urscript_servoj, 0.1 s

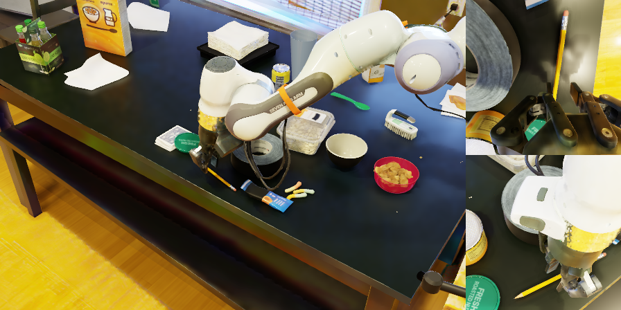R joints 8 70 11 -57 -20 133 36, 786 184 29, 15 -5 -99, 21 98 -1, 35. Camera 116 1073 940, 44 -65 -62, -83 -56 0
servoj([0.1382, 1.2177, 0.1846, -0.9867, -0.3564, 2.3228, 0.6358])
rq_move(155)

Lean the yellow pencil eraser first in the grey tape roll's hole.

servoj([0.1374, 1.2095, 0.1820, -1.0045, -0.3562, 2.3308, 0.6388])
rq_move(157)
